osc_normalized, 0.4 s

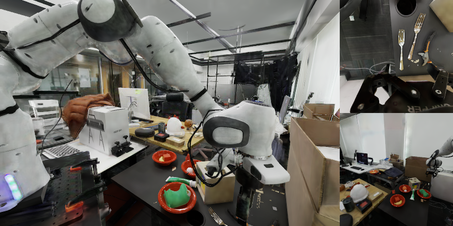R 561 -402 160, 1 1 -100, 96 27 1, 88. Camera 169 -561 548, 56 81 -20, 82 -57 0

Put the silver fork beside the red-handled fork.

[-0.003, -0.002, -0.007, -0.004, 0.004, 0.005, -0.99]
